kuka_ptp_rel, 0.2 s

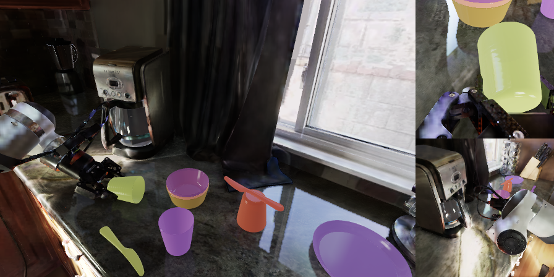R joints 33 16 7 -137 -68 111 -29, 445 119 29, 43 -74 -52, -86 -51 2, 64. Camera 213 -407 479, 67 57 -47, 66 -75 1

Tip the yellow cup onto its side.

PTP_REL {A1 0.02, A2 0.90, A3 -0.03, A4 0.27, A5 -0.44, A6 0.01, A7 0.80}
GRIP(24.3)
